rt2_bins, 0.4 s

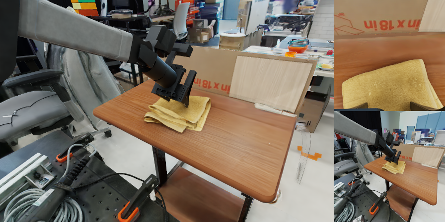R 604 -3 35, 72 -2 -70, -1 -100 2, 73. Camera 197 -326 339, 62 56 -55, 64 -77 -6

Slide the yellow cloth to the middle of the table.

0 86 128 171 128 128 128 2
